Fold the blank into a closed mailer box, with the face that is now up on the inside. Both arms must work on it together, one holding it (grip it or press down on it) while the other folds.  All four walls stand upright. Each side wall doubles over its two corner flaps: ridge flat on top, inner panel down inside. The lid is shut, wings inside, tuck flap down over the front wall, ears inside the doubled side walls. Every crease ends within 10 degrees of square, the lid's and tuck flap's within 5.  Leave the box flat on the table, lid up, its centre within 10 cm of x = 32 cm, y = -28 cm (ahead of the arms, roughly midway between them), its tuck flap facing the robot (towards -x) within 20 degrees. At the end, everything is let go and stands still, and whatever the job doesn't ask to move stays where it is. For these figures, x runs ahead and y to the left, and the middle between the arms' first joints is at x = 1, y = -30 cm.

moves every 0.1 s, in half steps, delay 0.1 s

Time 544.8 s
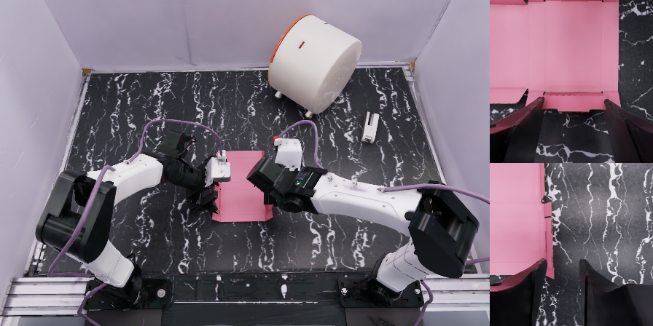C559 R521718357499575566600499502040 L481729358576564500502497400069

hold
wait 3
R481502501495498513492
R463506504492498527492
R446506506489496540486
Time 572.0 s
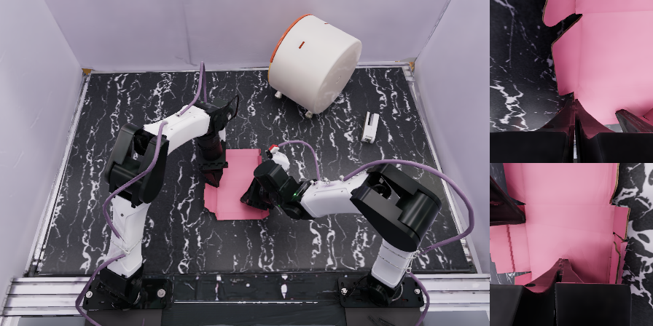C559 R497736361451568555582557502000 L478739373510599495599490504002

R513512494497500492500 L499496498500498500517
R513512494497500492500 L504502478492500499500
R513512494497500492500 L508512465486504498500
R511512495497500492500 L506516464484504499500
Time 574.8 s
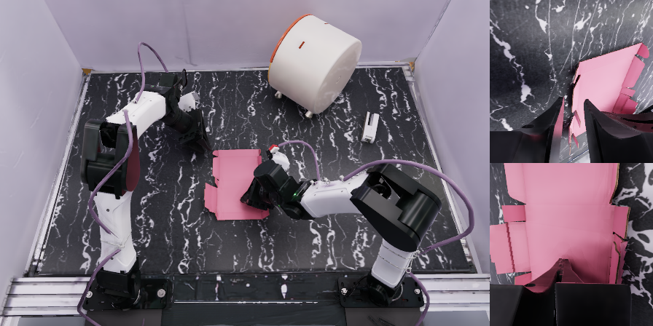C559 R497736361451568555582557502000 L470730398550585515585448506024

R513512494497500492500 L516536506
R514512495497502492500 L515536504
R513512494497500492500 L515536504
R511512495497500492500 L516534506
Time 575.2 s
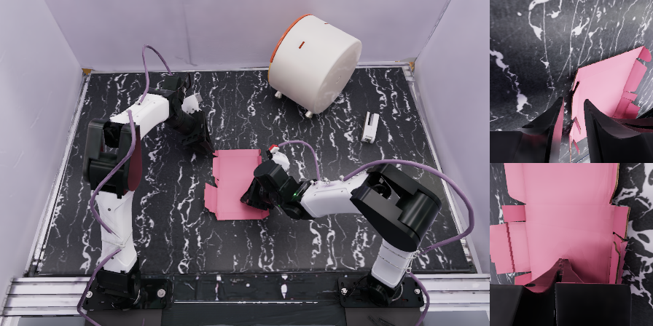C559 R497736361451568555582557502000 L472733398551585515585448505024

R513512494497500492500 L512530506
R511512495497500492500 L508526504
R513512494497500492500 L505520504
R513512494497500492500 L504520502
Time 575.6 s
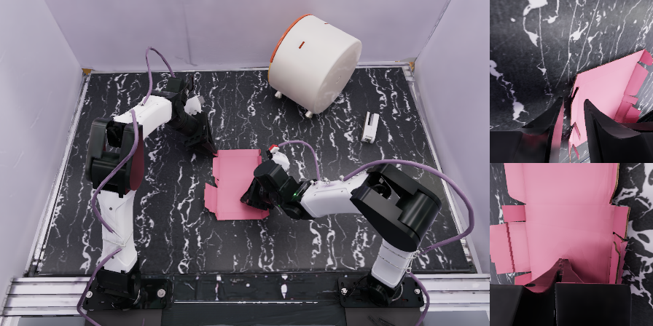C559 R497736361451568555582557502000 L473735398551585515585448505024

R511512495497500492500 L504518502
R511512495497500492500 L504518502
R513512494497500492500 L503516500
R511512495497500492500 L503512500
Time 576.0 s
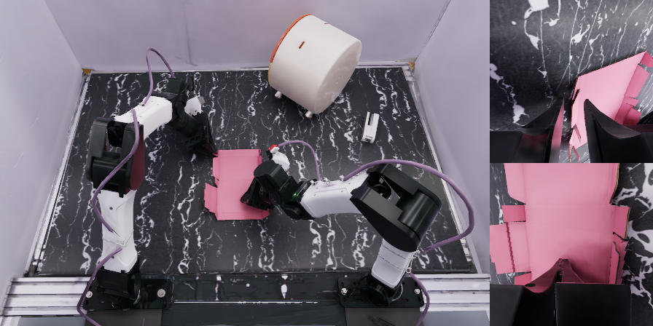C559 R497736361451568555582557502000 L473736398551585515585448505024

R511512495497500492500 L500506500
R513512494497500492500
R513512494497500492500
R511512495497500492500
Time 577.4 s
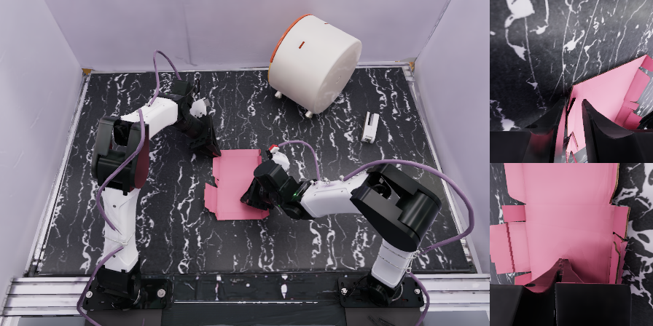C559 R497736361451568555582557502000 L477738398551585513585448504020

R511512495497500492500 L494498509501500533500
R512512496497502492500 L493498507502498538500
R514512495497502492500 L492496506500498539500
R511512495497500492500 L489496505500496539500
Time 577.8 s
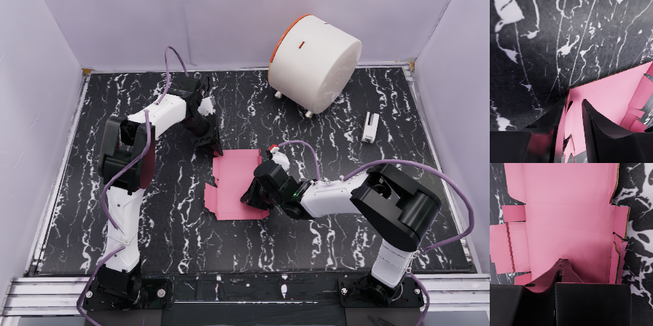C559 R497736361451568555582557502000 L478738399539591513592460502020

R514512495497502492500 L487496506500496539500
R513512494497500492500 L485496506499496540500
R511512495497500492500 L483496504500496542500
R513512494497500492500 L483494504500496542500
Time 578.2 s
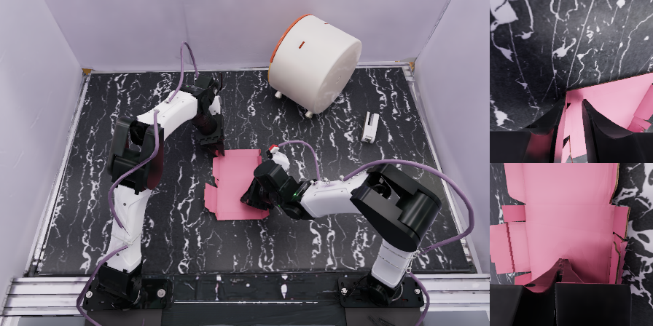C559 R497736361451568555582557502000 L479739399527596513596473502020

R511512495497500492500 L481494501500496542500
R511512495497500492500 L481492501500496542500
R513512494497500492500 L483492500499494540500
R511512495497500492500 L487492499500494532500
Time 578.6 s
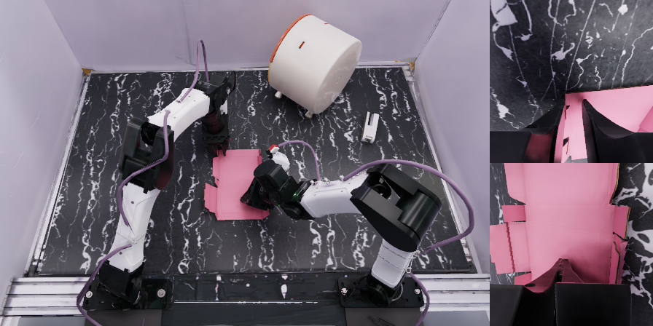C559 R497736361451568555582557502000 L479739400511599513599489501020

R511512495497500492500 L493490500500496522500
R513512494497500492500 L490490500500496514500
R513512494497500492500 L491490501501496509500
R513512494497500492500 L491490501500498507491
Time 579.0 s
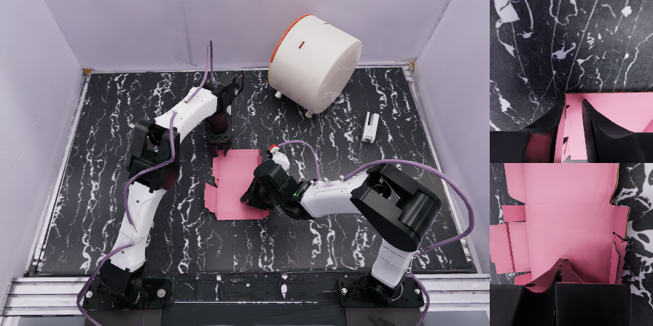C559 R497736361451568555582557502000 L479739400503599513600497502020

R511512495497500492500 L487490502502498506491
R513512494497500492500 L487490502502498506482
R511512495497500492500 L488490501501498504488
R511512495497500492500 L490490500500500503493
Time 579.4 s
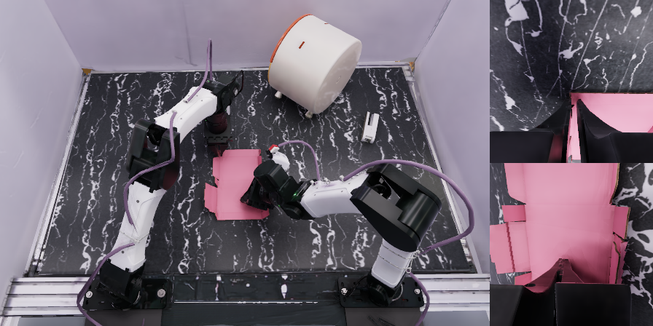C559 R497736361451568555582557502000 L478739400500599513600500503004

R511512495497500492500 L497490500
R511512495497500492500 L496490501
R511512495497500492500 L497490500
R510512493497500492500 L497490502
R511512495497500492500 L497490502
R511512495497500492500 L497490502
R513512494497502492500 L498492501
R511512495497500492500 L498492501
R511512495497500492500 L498492501
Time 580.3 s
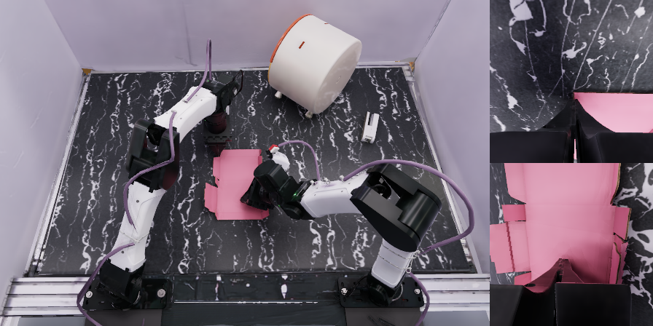C559 R497736361451568555582557502000 L477739400499599513600500503000

R512512496497502492500 L498494501
R511512495497500492500 L498496501
R511512495497500492500
R512512496497502492500
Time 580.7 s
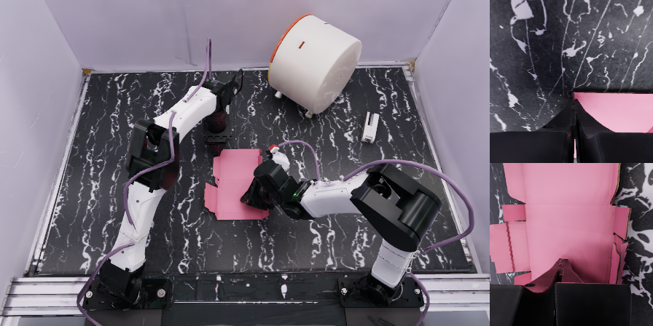C559 R497736361451568555582557502000 L477738400499599513600500503000

R511512495497500492500
R511512495497500492500
R511512495497502492500
R511512495497500492500 L498498501503500500520
R511512495497500492500 L498498501502500499520
R512512496497502492500 L500498500502500499518
R511512495497500492500
R511512495497500492500
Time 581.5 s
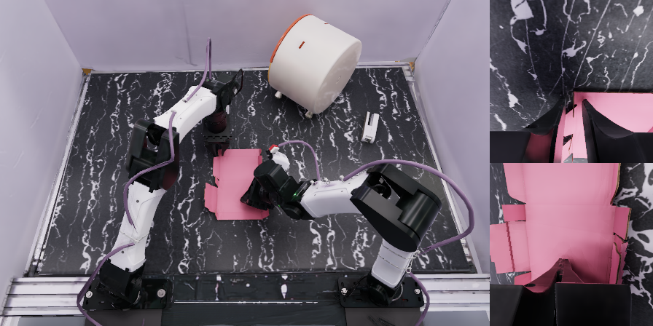C559 R497736361451568555582557502000 L477738400499599513600500503020

R512512496497502492500
R513512494497502492500
R511512495497500492500 L501474502
R512512496497502492500 L502448503
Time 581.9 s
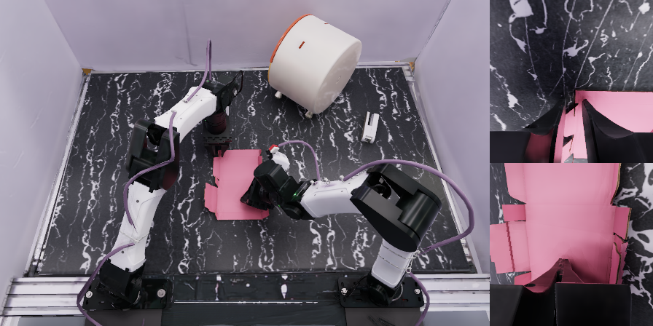C559 R497736361451568555582557502000 L477739399499599512600501503020

R512512496497502492500 L501426504
R511512495497502492500 L502410506
R511512495497502492500 L493432490500500483500
R512512496497502492500 L483460473495502469500
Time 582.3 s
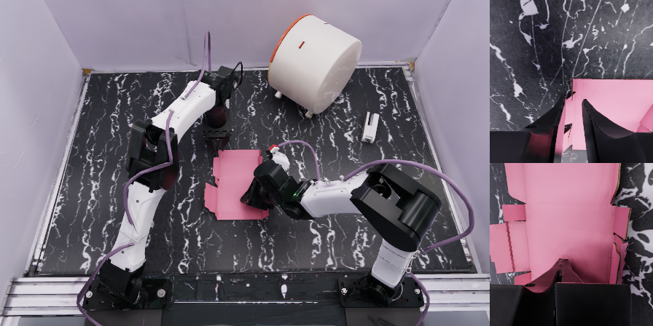C559 R497736361451568555582557502000 L478732401500599514600499503020

R514512495497502492500 L477486460492502454500
R512512496497502492500 L475498471494502443500
R512512496497502492500 L488504486500502437500
R512512496497502492500 L499506488502504433500
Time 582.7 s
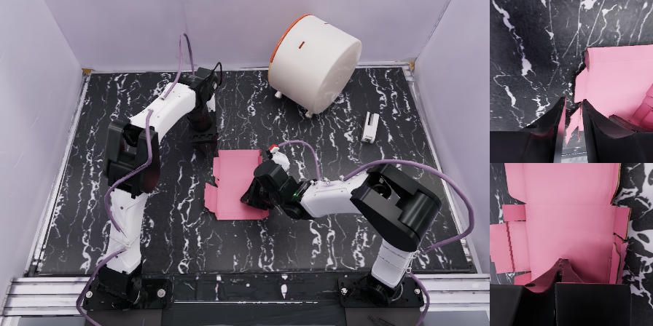C559 R497736361451568555582557502000 L471729392516598508598483505020

R512512496497502492500 L505504487501506431500
R512512496497502492500 L507500485502508430500
R512512496497502492500 L505496487504508429505
R512512496497502492500 L503494483504508429505
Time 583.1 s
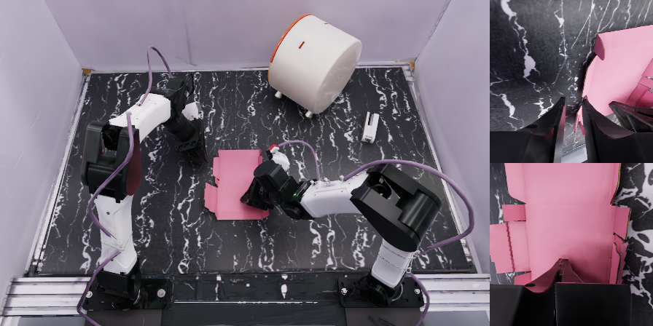C559 R497736361451568555582557502000 L468732388543590506590457508021

R512512496497502492500 L510488490505508445500
R512512496497502492500 L518484502507508461500
R512512496497502492500 L525480507507508475500
R512512496497502492500 L523482506506506481500
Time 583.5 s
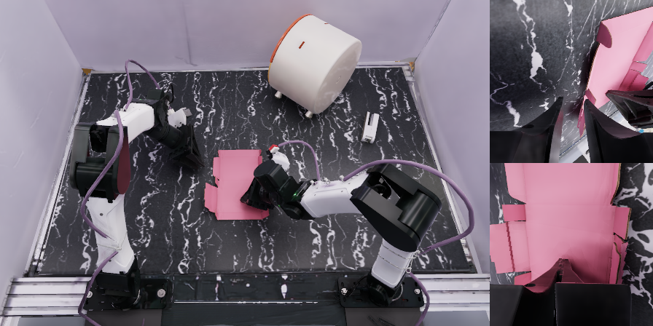C559 R497736361451568555582557502000 L466733386561579506579439508025

R512512496497502492500 L527496503502504486500
R512512496497502492500 L533504502502504489500
R512512496497502492500 L533514499501504492500
R512512496497502492500 L532518497498502494500
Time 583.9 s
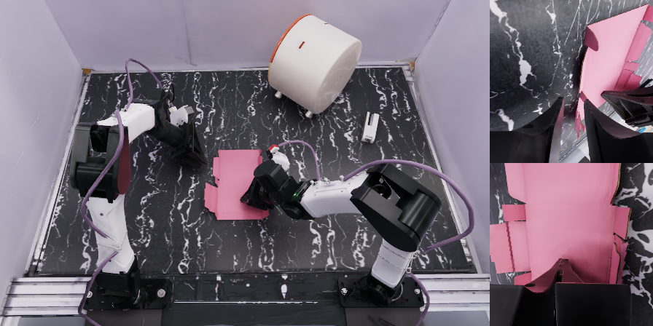C559 R497736361451568555582557502000 L468732387564577507577436504025

R512512496497502492500 L527520496495500493500
R512512496497502492500 L520518501494498495500
R512512496497502492500 L518522497494498495500
R512512496497502492500 L519526496492498496500
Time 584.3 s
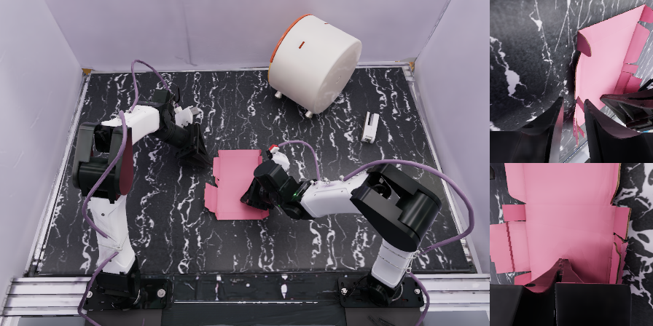C559 R497736361451568555582557502000 L471733387564576508576435501025

R512512496497502492500 L523530494492498496500
R512512496497502492500 L520528493491498497500
R512512496497502492500 L515526494491498497500
R512512496497502492500 L510524493491498497500
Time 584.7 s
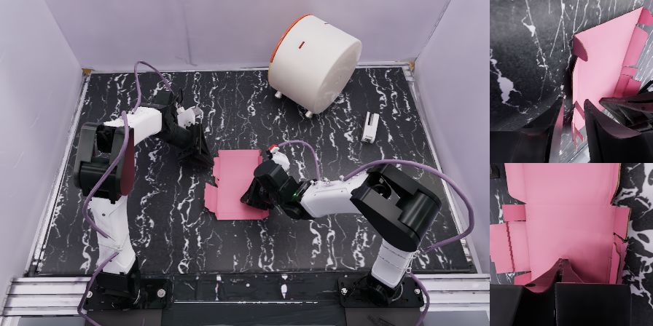C559 R497736361451568555582557502000 L473734387565576509576435500025

R512512496497502492500 L507524493489498498500
R512512496497502492500 L507524493488498496500
R512512496497502492500 L507524493488498496500
R512512496497502492500 L507522493489500498500
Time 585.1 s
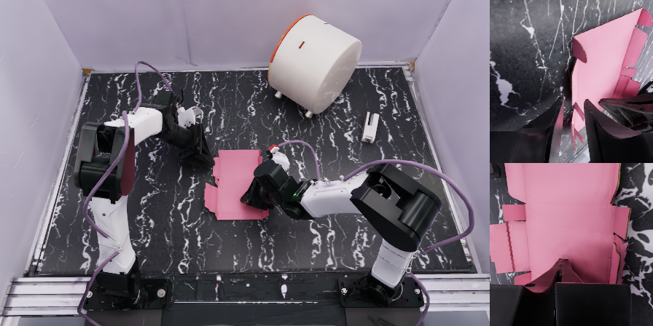C559 R497736361451568555582557502000 L473734387565575509576435501025

R512512496497502492500 L505516494492500499500
R514512495497502492500 L503506498
R514512495497502492500 L503496500
R512512496497502492500 L501496502
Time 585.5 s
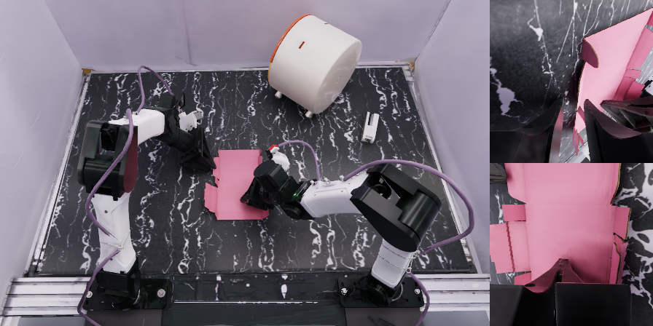C559 R497736361451568555582557502000 L474737386566575506575434505025

R512512496497502492500 L501496502
R512512496497502492500 L500496503
R514512495497502492500 L500496503
R512512496497502492500
R512512496497502492500 L500496503
R512512496497502492500 L501496504
R512512496497502492500 L501498504
R512512496497502492500
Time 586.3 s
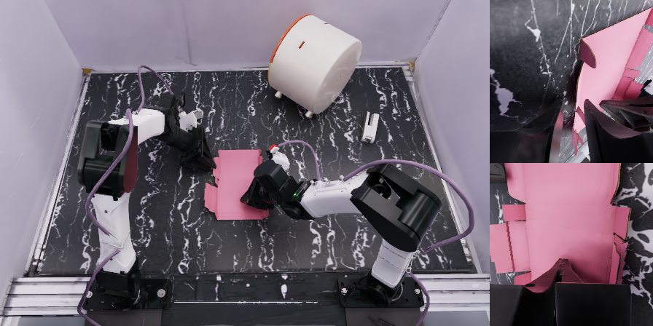C559 R497736361451568555582557502000 L474737387566575506575434504025

R512512496497502492500
R512512496497502492500
R512512496497502492500 L507502500
R514512495497502492500 L514504500
R511512495497502492500 L520504498500500500495
R512512496497502492500 L523506498500500500495
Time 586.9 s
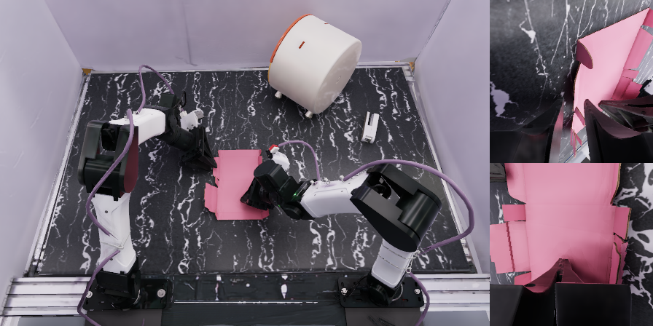C559 R497736361451568555582557502000 L475737386566575505575434504024

R512512496497502492500 L517504503
R514512495497502492500 L512504506
R512512496497502492500 L500508507502496510500
R512512496497502492500 L491512509502498520500
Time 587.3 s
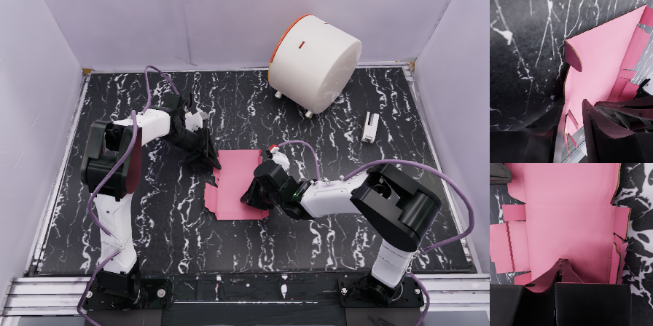C559 R497736361451568555582557502000 L478737385566575504575434504020

R512512496497502492500 L491512509502498530500
R514512495497502492500 L491512509502498538500
R512512496497502492500 L490514502500496542500
R512512496497502492500 L487516499499496544500
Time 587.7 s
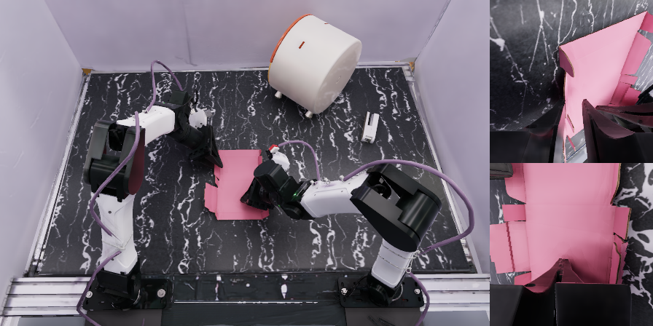C559 R497736361451568555582557502000 L479736387559580505580440502020

R512512496497502492500 L482516498498494546500
R512512496497502492500 L480516499499494547500
R512512496497502492500 L478516500499494547500
R512512496497502492500 L478516500499494547500
